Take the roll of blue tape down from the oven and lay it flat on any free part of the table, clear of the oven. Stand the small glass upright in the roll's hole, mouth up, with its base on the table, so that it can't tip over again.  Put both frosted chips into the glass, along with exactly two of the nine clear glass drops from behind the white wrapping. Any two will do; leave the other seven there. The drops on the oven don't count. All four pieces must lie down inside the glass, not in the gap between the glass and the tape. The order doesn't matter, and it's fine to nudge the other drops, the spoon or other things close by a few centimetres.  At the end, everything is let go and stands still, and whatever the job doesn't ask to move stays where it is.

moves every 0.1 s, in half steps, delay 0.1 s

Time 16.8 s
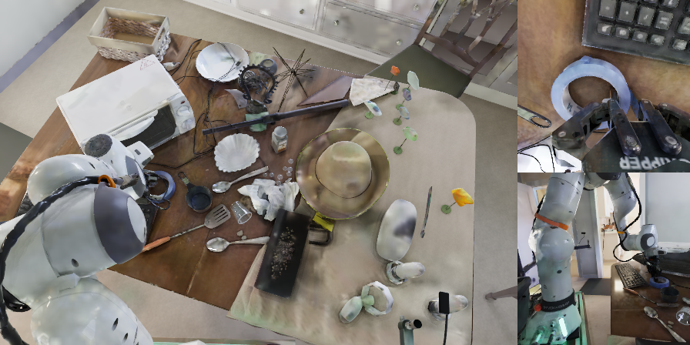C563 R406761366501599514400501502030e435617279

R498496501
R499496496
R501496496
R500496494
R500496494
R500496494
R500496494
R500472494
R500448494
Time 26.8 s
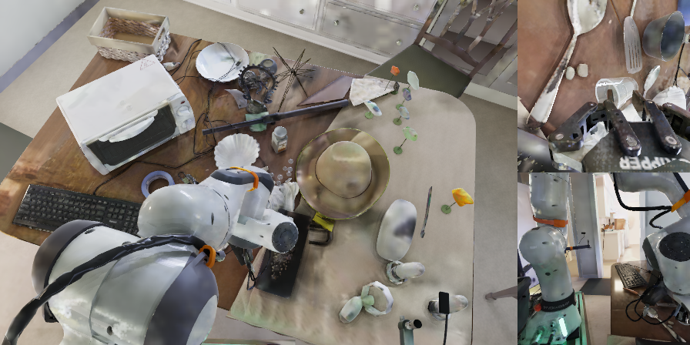C563 R488752341468582547452443567035e464604263

R499496498498500501466
R499496498498500501469
R499498496498500501478
R501510489496500501482
R502518483496498499486
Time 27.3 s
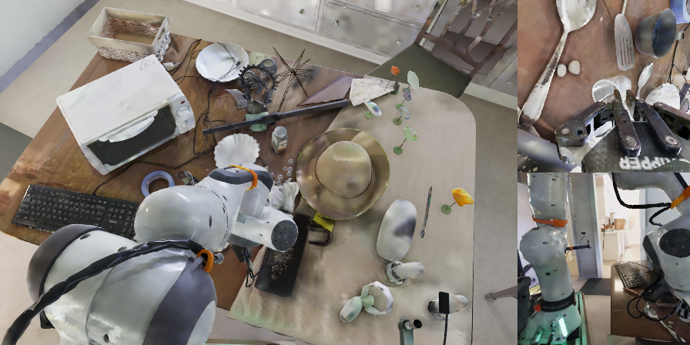C563 R488749343468581549453441566015e463603261

R501520481496498499487
R501520481496498499487
R501520481496498499487
R501520481
R501520481
R501520481
R501520481
R501500487
R500480494
R502462499
R501448504496498499489
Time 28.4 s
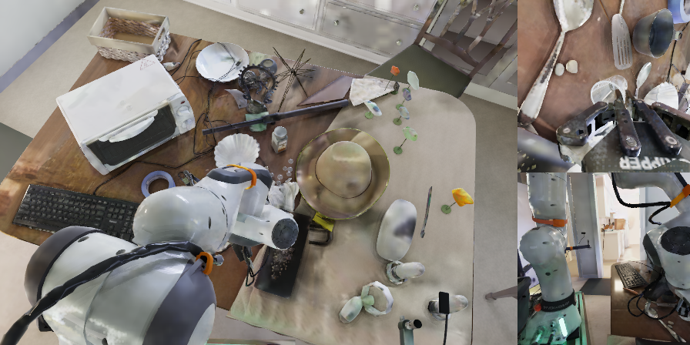C563 R488747344468582548453442567007e463603260

R497454503498500501494
R494464502501500502494
R493476498502500501494
R494486493
R496490493
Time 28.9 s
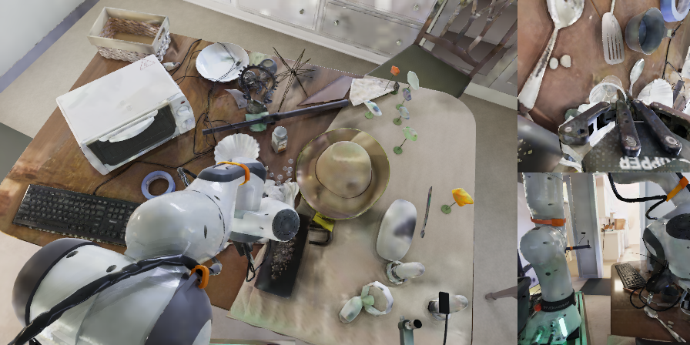C563 R488743345468582547453443568007e463601256

R496490493
R496490495
R497490497
R498492499
R498496501
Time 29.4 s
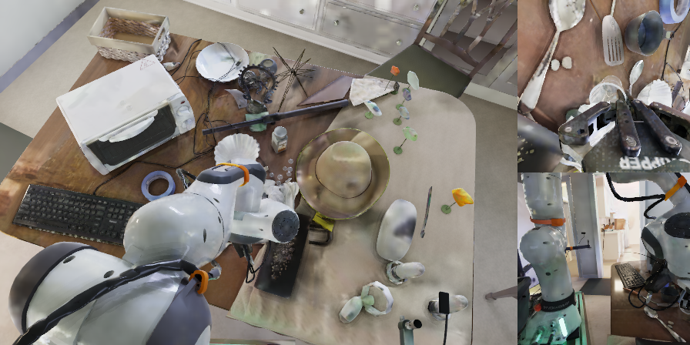C563 R488742344468582547453443567007e463601255

hold
hold
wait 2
R479464508494488491494
R458426514486476481494
R436412524485472475495
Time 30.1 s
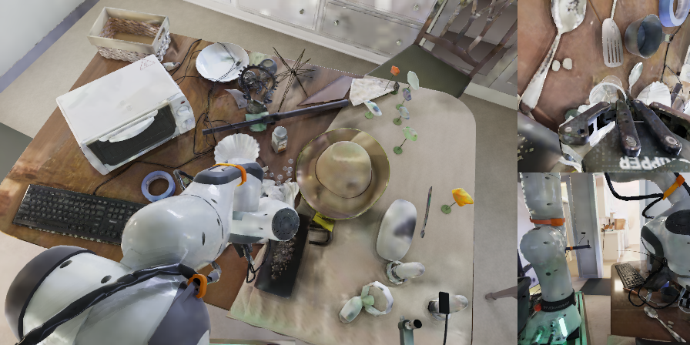C563 R486740344468585541447447567007e462600251

R419410530490474472495
R419428524493478475495
R420460518492480477495
R422484517490480478495
R418498520490480478495
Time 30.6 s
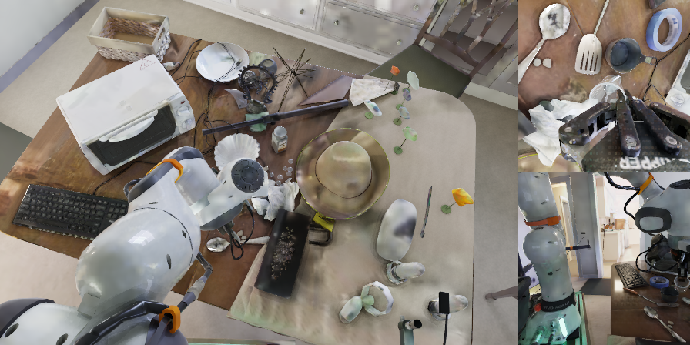C563 R472727349475592531431461560007e459597242

R437506519493484481495
R434506524493484483495
R433506529491482482495
R423508536488480480495
R435508536491484484495
